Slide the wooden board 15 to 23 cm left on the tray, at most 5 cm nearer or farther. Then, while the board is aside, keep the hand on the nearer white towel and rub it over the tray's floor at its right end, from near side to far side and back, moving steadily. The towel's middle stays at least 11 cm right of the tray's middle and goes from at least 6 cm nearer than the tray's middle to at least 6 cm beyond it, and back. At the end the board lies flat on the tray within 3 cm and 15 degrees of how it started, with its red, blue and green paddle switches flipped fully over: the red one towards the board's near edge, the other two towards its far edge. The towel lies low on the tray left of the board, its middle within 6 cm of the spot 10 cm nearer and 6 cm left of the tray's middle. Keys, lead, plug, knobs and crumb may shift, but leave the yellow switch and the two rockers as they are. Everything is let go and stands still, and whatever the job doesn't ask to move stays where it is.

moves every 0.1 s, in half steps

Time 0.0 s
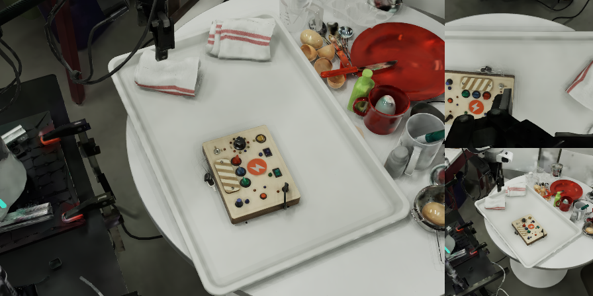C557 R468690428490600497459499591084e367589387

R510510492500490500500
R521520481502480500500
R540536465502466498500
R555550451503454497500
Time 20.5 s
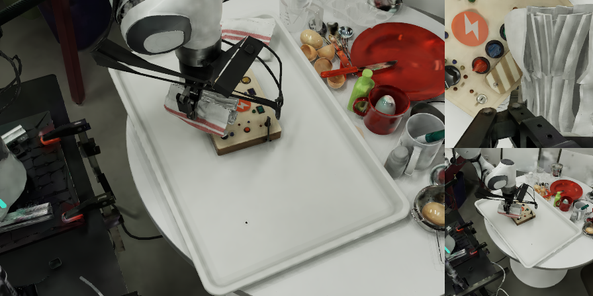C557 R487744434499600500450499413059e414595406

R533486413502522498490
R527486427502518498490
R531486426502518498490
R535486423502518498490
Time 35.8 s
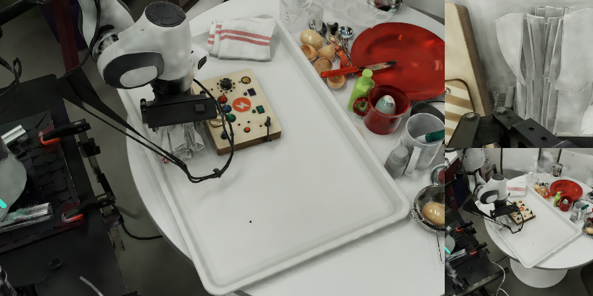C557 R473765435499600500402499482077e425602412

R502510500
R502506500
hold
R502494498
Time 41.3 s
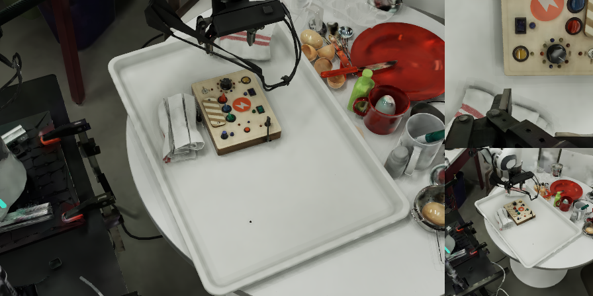C557 R503737469500600499405499468084e423602416

R511522522
R510518520
R510518518
R510518518
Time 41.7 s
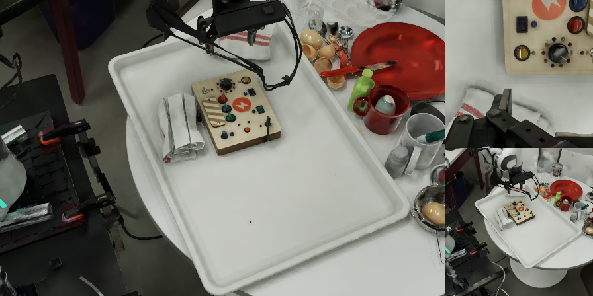C557 R503738470500600499406499467084e424603417

R510518516
R509514512
R506508509
R505502503
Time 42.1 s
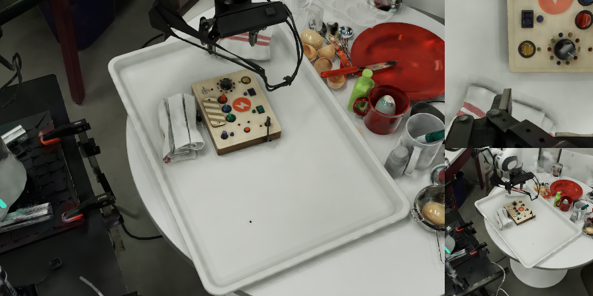C557 R504740472499600499406499467084e426605418

hold
R500496498
R497496497
R497496497
R497496497
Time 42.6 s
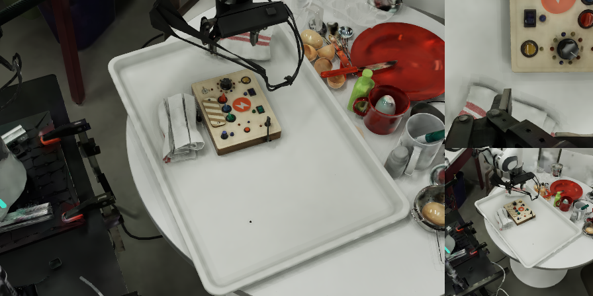C557 R505740472500600500406500467084e426605418

R495496497
R496496499
R496496499
R496496499
R495496497
R495496497
R495498497
R495498497
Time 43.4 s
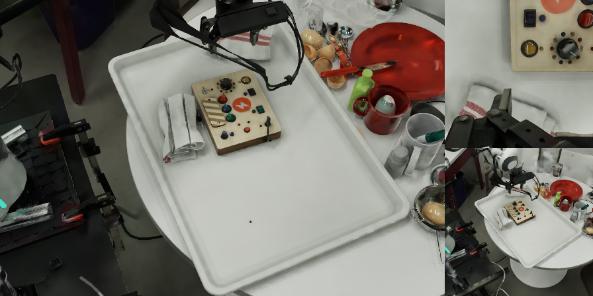C557 R505740472500600500406500467084e426605418

R495500497
hold
hold
hold
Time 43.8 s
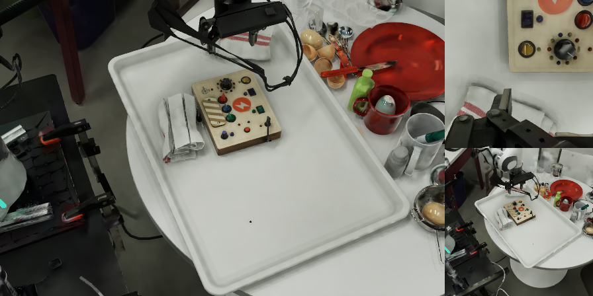C557 R504740472500600500406500467084e426604418

R499512513500500500476
R495524524500500500476
R491550535500500500479
R491576545500500500489
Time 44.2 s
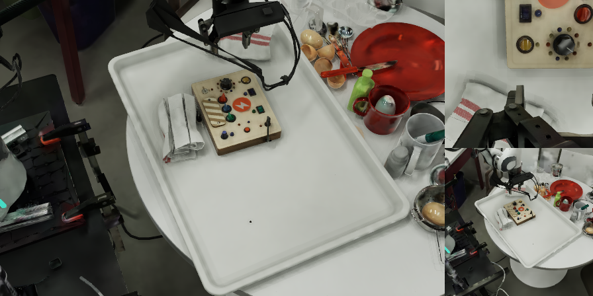C557 R502741474500600500405500467062e427605418

R493588544
R499604535
R508610527
R514600519
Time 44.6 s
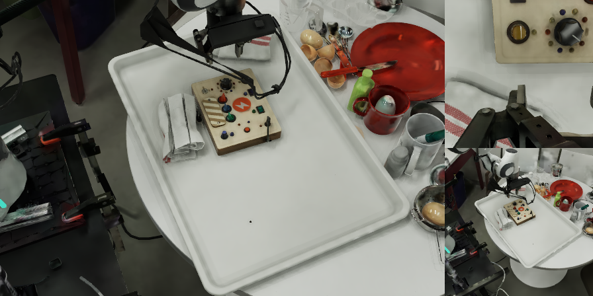C557 R499753477499600501405499468061e431610422

R522590506
R528580496
R529558465
R532538438
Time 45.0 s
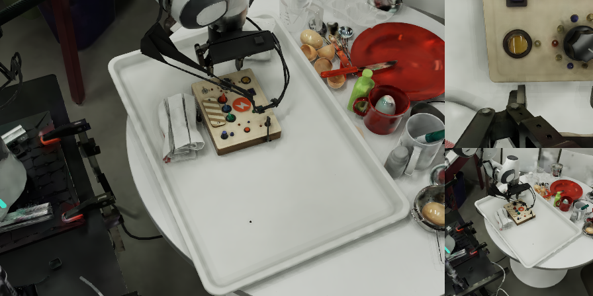C557 R500762476498600501405499468061e436615424

R527524445
R521516428497498497500
R515512415
R508510421
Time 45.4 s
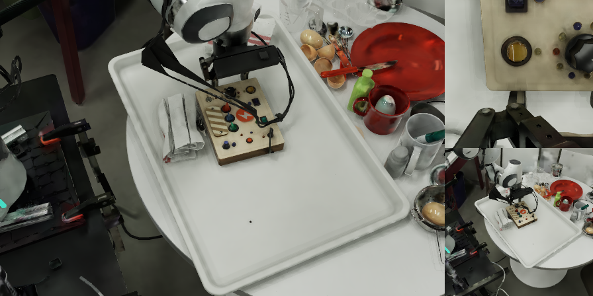C557 R503765467499600502404500471061e438615421

R505504409496496499500
R503500401496496499500
R502498416496496499500
R501498408496496499500
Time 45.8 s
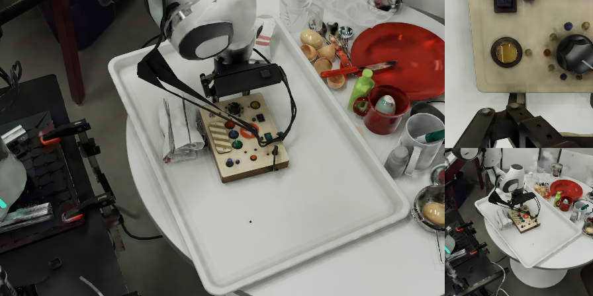C557 R503765456499600501404500472061e438614416

R500498404496494499500
R500498416496494499500
R501498410498494498500
R502498405
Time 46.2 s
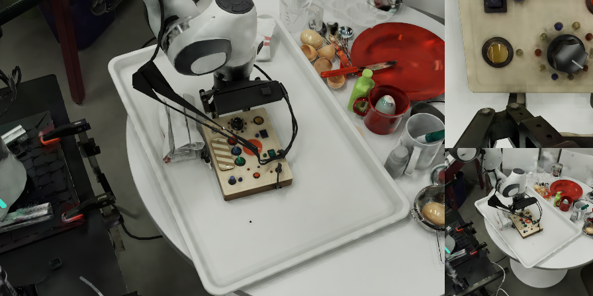C557 R503765444499600501404499472061e438612411

R501498418498496498500
R501498426
R499496437
R496482470498494498500
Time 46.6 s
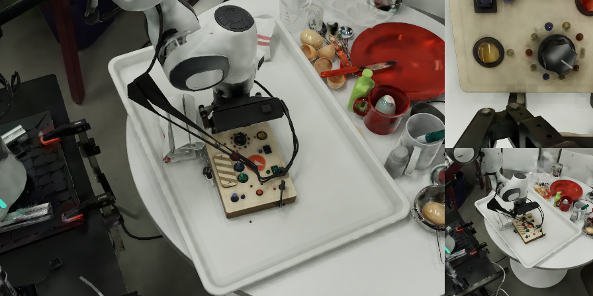C557 R503765434499600501404500473061e437610407

R491466498498494498500
R494430509498494498500
R494400511496494499500
R492390490496496501524
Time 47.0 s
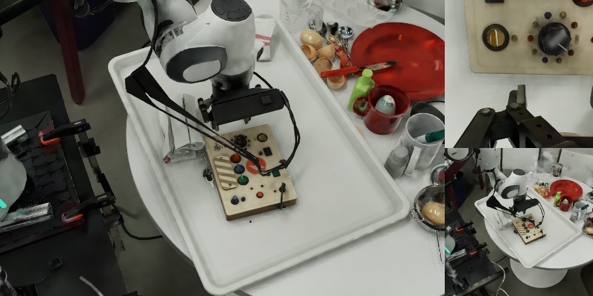C557 R503757435501600501404501472062e432606406

R489390468497496503524
R484422436497498503520
R484454414499498504512
R483482410
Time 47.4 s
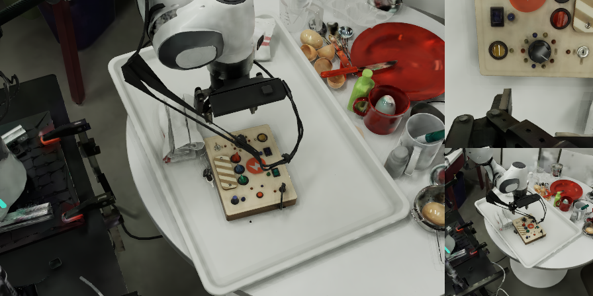C557 R503745427502600500404502472084e423599402

R484502407499496504500
R490510414499496504500
R494512424
R500508451
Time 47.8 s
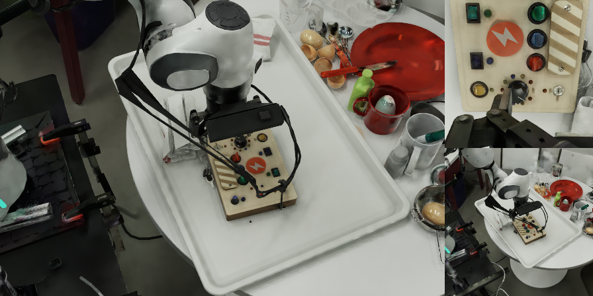C557 R500747414500600500404500473084e422598398

R506518470
R509526484
R510532490
R512538489
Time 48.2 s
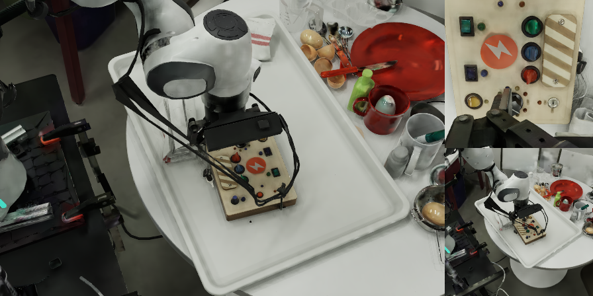C557 R500748412500600500404500472084e423598397

R514534489
R517532492
R517530494
R520530496
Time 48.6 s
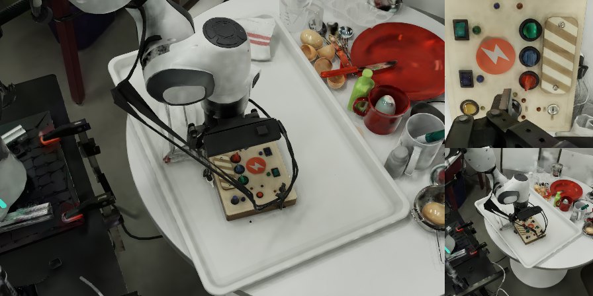C557 R499751411500600500404500473084e425600397

R520532496
R522534495
R522528495
R524522497
